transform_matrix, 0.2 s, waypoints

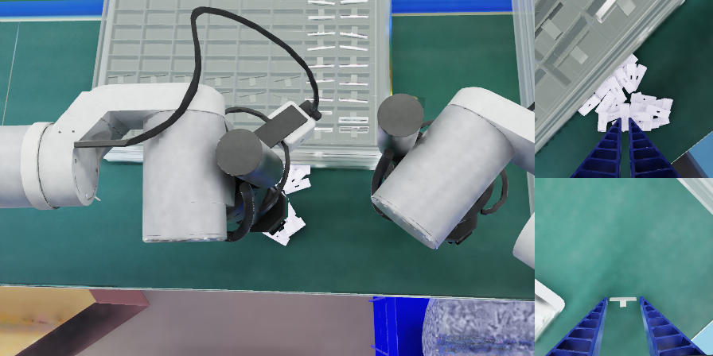R 315 -346 13, 13 -16 -98, -76 -65 0, 43. L 320 -134 38, 15 -15 -98, -71 -71 0, 11. Camera 171 -204 715, 25 9 -97, 3 -100 -8
right matrix: 0.641 -0.756 0.134 0.315 -0.739 -0.654 -0.159 -0.346 0.207 0.003 -0.978 0.013; gripper: 0.043
left matrix: 0.691 -0.706 0.152 0.320 -0.690 -0.708 -0.150 -0.134 0.214 -0.001 -0.977 0.038; gripper: 0.011

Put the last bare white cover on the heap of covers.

right matrix: 0.641 -0.756 0.134 0.315 -0.739 -0.654 -0.159 -0.345 0.207 0.003 -0.978 0.013; gripper: 0.026
left matrix: 0.691 -0.707 0.151 0.320 -0.691 -0.707 -0.151 -0.134 0.213 0.000 -0.977 0.040; gripper: 0.026
